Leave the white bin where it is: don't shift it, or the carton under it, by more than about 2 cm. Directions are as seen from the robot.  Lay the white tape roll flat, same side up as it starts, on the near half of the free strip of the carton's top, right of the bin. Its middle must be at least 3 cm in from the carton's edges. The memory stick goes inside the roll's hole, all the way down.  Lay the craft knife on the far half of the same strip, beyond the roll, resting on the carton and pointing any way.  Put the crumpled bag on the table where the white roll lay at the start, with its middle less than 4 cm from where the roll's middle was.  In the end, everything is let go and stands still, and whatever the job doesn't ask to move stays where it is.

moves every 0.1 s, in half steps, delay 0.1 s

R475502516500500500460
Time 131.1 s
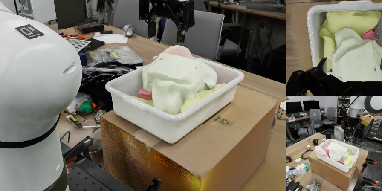C530 R516564415506600502429503570086e444457322

R448502532500500500460
R409504558500500500460
R380506577500500502467
R359514590499500504477
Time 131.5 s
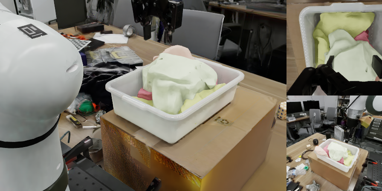C530 R506565422507600502428504569054e444457323

R350520598499500504486
R351532602
R354544605499502506500
R360564606499502506500
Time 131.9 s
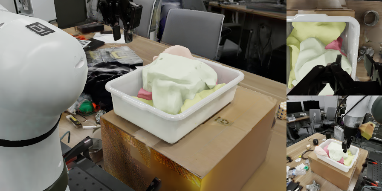C530 R483568434507600501427504568040e445457328

R366582605498502509500
R375604601498500509500
R387620596497500507500
R403640586497500507500
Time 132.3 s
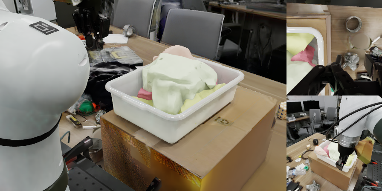C530 R463581447504600500426503567040e451457343

R412654580497500507500
R426668570497500507500
R436678562497500507500
R450686552497502507500
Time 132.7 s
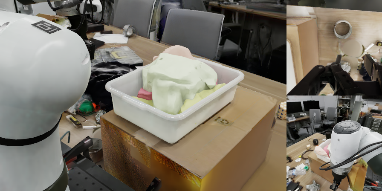C530 R451604455503600499425503566040e462464365

R463690545497502507500
R476682538
R483672535
R488652529
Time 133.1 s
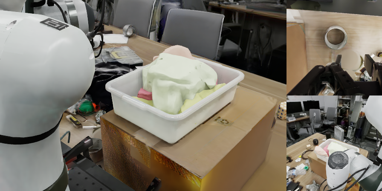C530 R447631458500600498425502566040e468477385

R492636528
R494612526
R495596524
R499562521
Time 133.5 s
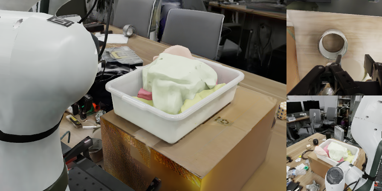C530 R445649459499600497425502566040e468489397

R500536518
R502514516
R503502514
R503500512
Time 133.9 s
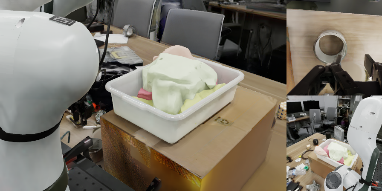C530 R445653460499600497425501566040e467494401

R504500507
R501502506
hold
hold
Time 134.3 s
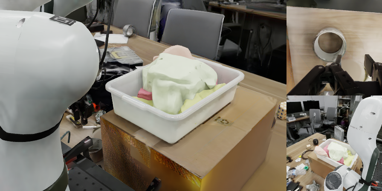C530 R445653461500600498425502566040e467494401

hold
hold
hold
R502530500
R504558501
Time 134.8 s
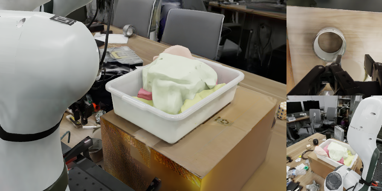C530 R445654461501600498425502566040e466496402

R504586501
R502602502
R501604504
R499598506
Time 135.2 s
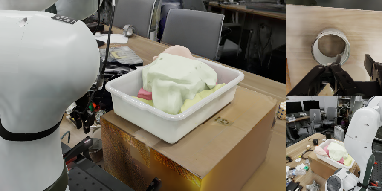C530 R447666460501600498425502566040e465504406

R500584508
R498572511
R498556511
R498546511
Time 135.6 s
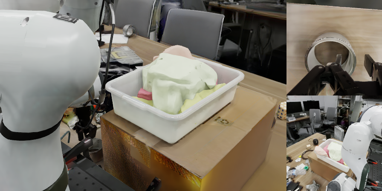C530 R447678460500600498425502566040e463513410

R500528508
R499516506
R499506506
R499500504
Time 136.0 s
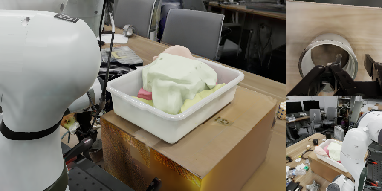C530 R447681461500600498425502566040e463517411

hold
hold
hold
R500500500500500500460
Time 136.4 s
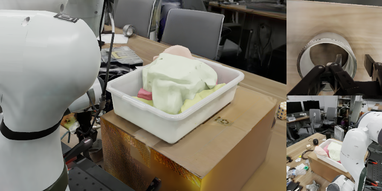C530 R446681462500600498425501566040e463518411

R500500500500500500460
R500500500500500500463
R500498500500500500473
R500498500500500500483
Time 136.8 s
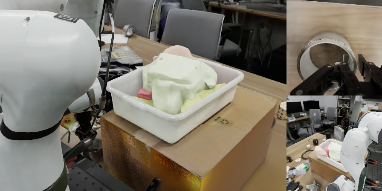C530 R446681462500600498425501566008e463518411

R500498500500500500492
R500498498500500500493
R500498498500500500493
R502466498
R502434498
R503384497
R504340491
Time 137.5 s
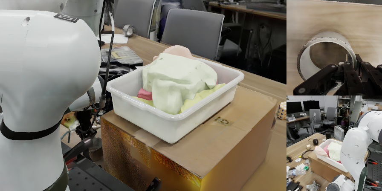C530 R446677464501600500425500566008e463513409

R506304482496494499493
R514284470494490499493
R520276463491476498493
R527276455491466498493
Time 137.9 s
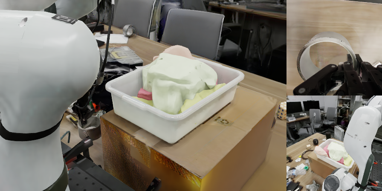C530 R446651468500600503423499564008e466495400

R530282452491458498493
R533286449491452498493
R536292451491444498493
R538294452491440498493
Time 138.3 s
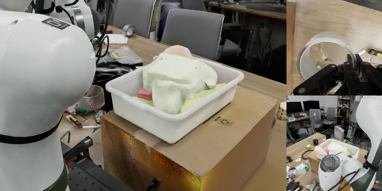C530 R449621468500600502411499546008e469476383

R546298448493436497493
R553302445493434497493
R571316424495432495493
R586328408495430495493
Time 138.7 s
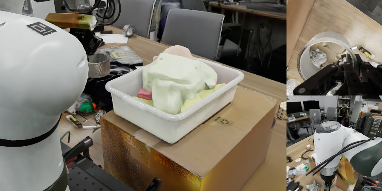C530 R456592466500600502401499516008e464463364

R605356384495428495493
R615376367495428497493
R624406352498430498493
R629426345498430498493
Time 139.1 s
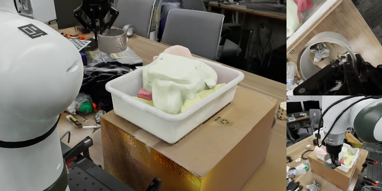C530 R473572452501600500402501481008e453457345

R628450341500432500493
R621466341500434502493
R617480342500438502493
R614488344501440504493
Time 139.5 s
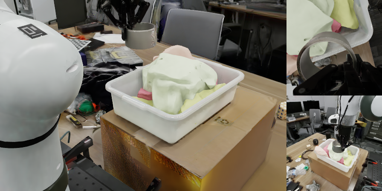C530 R495566431503600500413502451008e446456331

R614492346500444502493
R616494346498448502493
R617496348498458500493
R617498350498466500493
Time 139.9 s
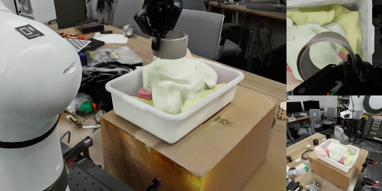C530 R515566410501600501426502433008e445457323

R609506360498476500493
R603514369498484500493
R587528390500488500493
R577540408500490500493
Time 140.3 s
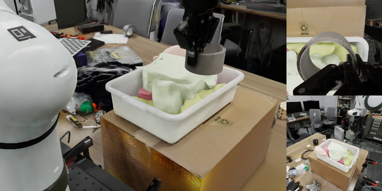C530 R532568390501600500431501428008e447457321

R563552434500490500493
R552560451500492500493
R534544472500492498493
R521528483500492498493
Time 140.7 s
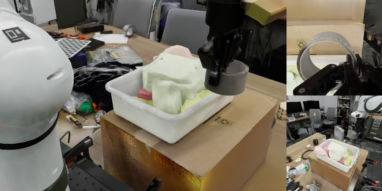C530 R540576382500600500431500427008e450456323

R510510491502492498493
R507500494502492498493
R507496494503494497493
R507496494502494498493
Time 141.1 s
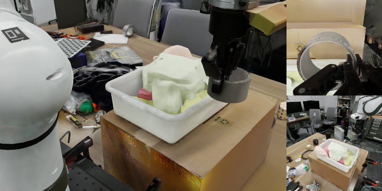C530 R541578381500600500432500427008e453456325

R505496493
R501496496
hold
R496498501
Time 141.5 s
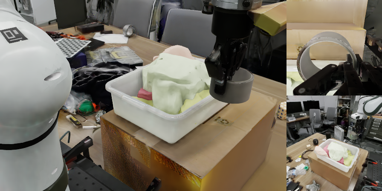C530 R542577380501600500434501425008e453456325

R497498503
R496498501
R496500501
R496500501
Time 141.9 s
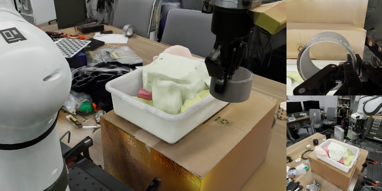C530 R542577380501600500434501425008e452456325

hold
hold
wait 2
R498530502
R498560502
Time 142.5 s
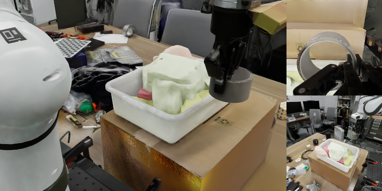C530 R542577380502600500434501425008e453456325

R498598502
R502626502
R502636502
R505636503
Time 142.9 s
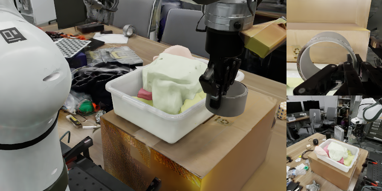C530 R540591380503600501433503425008e459456330

R500624508
R497610515
R494594520
R491580523
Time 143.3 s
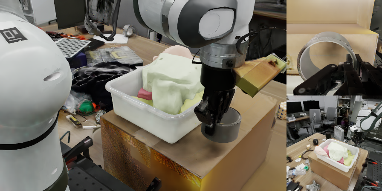C530 R540607381502600501433502426008e470457339

R494566520
R497556515
R501538512
R502526510
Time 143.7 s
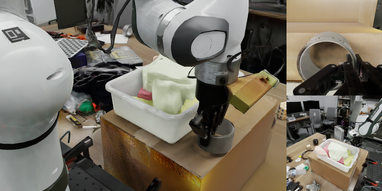C530 R538615382502600501433502426008e476459345

R504516509
R505510511
R505508511
R505508511
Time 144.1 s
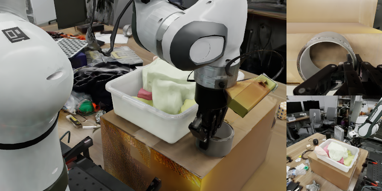C530 R538616382502600501433502426008e478460346

R504508509
R506508507
R504506501
R506504499
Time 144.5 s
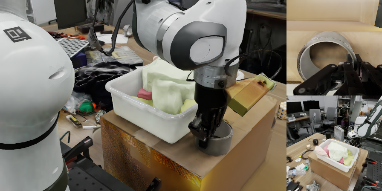C530 R538616384501600501434501425008e478460347

R501504496
R501504496
R501502496
R501502496500500500523
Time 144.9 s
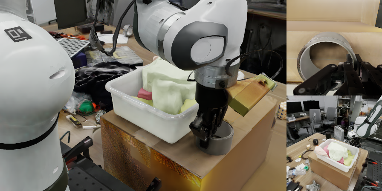C530 R539616384501600501434501425008e479460348

R499502496500500500523
R499502496500500500522
R500500500500500500512
R500460502
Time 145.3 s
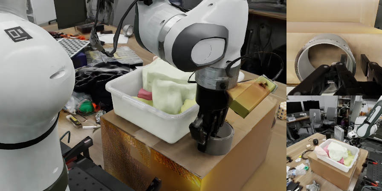C530 R539617383501600500434501425031e479460347

R500424502
R496372501
R489330498
R472302511
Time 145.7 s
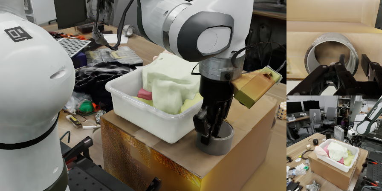C530 R541607385501600501435501424030e472458341

R457292520
R425320550
R401354578
R377402600495502497500
